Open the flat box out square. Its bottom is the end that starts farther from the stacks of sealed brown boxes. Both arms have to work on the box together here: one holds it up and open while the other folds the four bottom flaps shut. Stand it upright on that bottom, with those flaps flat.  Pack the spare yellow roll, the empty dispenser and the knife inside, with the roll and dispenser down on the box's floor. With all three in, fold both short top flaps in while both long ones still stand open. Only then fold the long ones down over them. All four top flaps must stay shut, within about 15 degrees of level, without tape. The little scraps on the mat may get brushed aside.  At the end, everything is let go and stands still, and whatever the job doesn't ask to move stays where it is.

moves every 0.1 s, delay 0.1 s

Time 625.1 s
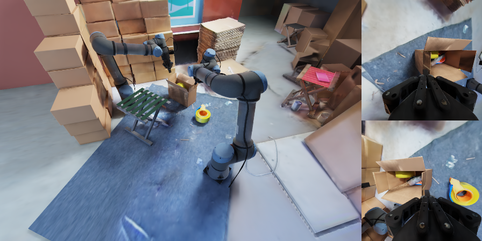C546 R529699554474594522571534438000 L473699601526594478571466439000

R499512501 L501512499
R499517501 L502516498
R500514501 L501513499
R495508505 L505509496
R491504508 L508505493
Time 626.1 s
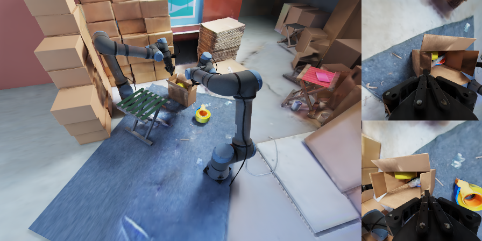C546 R522706559474594522571534438000 L479706596526594478571465439000

R492502508 L508505493
R491505508 L509507492
R489507510 L512509490
R489507510 L511509491
R491505509 L509508492
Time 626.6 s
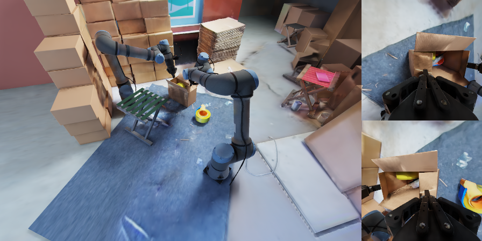C546 R518709562474594522571534438000 L483708592526594478571465439000

R492508508 L508510494
R493510507 L507513494
R493513507 L507515495
R495509505 L504512496
R498508503 L502510498
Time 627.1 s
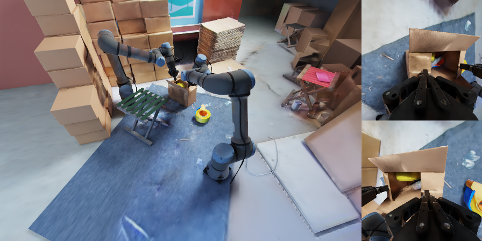C546 R515714565474594522571534438000 L486714590526594478571465439000

R499508501 L500510499
R500507500 L501508500
R500504500 L501505500
R494481493 L507483508
R487462485 L513463515
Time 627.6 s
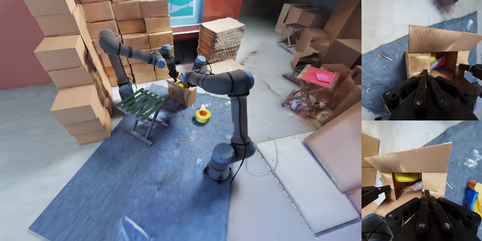C546 R514716565474594522571534438000 L487716590526594478571466439000

R483455481 L517456520
R484463483 L516467518
R486471485 L515474517
R485471484 L515474517
R491480490 L509483511
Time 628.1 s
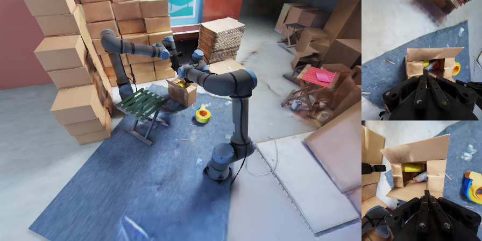C546 R508701558475594522571533438000 L493700597526594478571466439000

R496489496 L504493505
R501496500
R501497500
R500498500
hold
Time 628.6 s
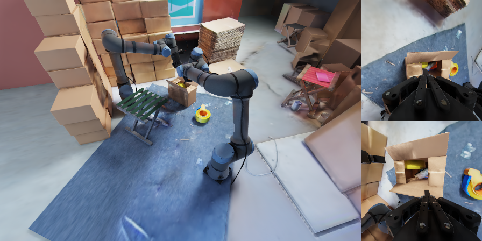C546 R506697556474594522571534438000 L495697599526594478571466439000

hold
R498500497 L504503505
R495501494 L508505509
R492501491 L511505512
R491502491 L511504512
R492502491 L511505512
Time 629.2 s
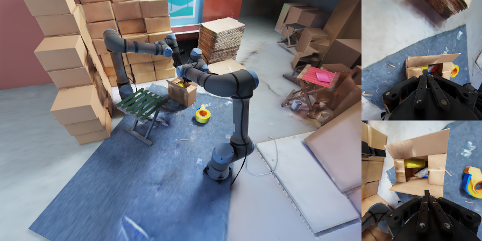C546 R504698554474594522571534438000 L498699602526594477572466439000

R492502491 L511505512
R493502492 L510504510
R492502492 L509504510
R492502492 L510505510
R492502491 L511505512
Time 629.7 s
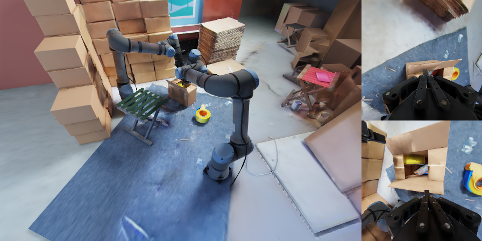C546 R501698550474594522571534438000 L502702607526594477572466439000

R492502491 L511505512
R492502491 L511504512
R491502491 L511505512
R493502492 L510504510
R495506493 L506508507
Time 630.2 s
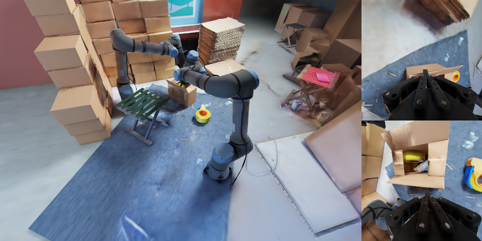C546 R498699546474594522571534438000 L507705613526594477572466439000

R496510495 L504511504
R496514496 L503515504
R496514497 L503517503
R497516496 L503517503
R496516496 L503516503
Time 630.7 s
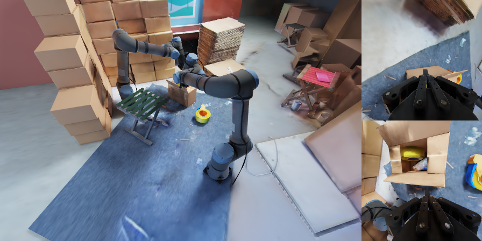C546 R496703545474594522571534439000 L509711614526594478571466439000

R496516496 L503516504
R497512497 L502511502
R499513499 L500511500
R500515501 L499512499
R501515501 L499513498
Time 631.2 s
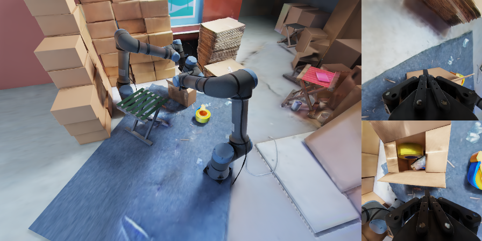C546 R495708544474594522571534439000 L509716615526594478571466439000

R503507502 L497502496
R504500504 L495492494
R505496506 L494486492
R505495506 L494486492
R505495506 L494486492
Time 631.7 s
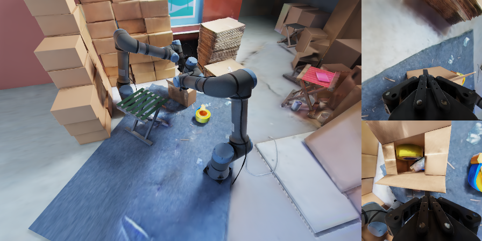C546 R497709546474594522571534438000 L507715613526594477572465439000

R505495506 L493486492
R505495506 L494486492
R505496506 L492488490
R505497506 L491490489
R505498507 L490492488
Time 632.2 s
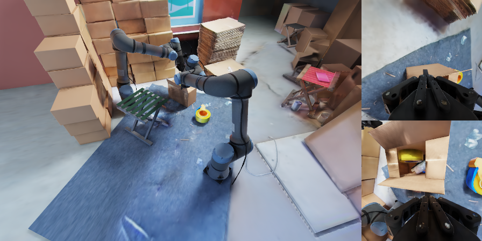C546 R499707548474594522571534438000 L504709610526594477572465439000

R505498507 L490492488
R505498507 L490492488
R505497506 L490491488
R505497506 L491491488
R503498504 L494494491
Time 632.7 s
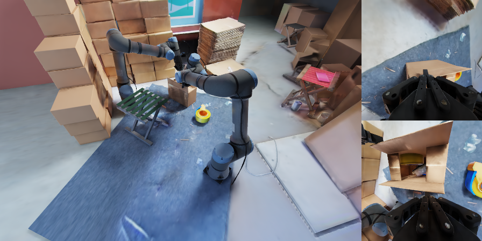C546 R502705551474594522571534438000 L499706604526594477572465439000

R505502506 L493499491
R508505509 L492503490
R511507512 L489504488
R510507512 L490504488
R509506511 L491504489
